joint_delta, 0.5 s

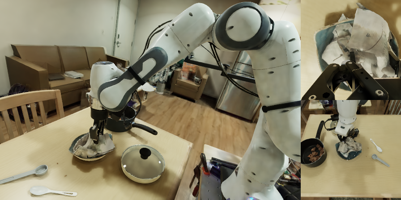R joints -1 33 6 -110 -6 142 -6, 621 47 95, -1 -2 -100, -28 96 -1, 55. Camera 287 525 572, 25 -88 -40, -92 -35 20

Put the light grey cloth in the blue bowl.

R507505494515516500479460
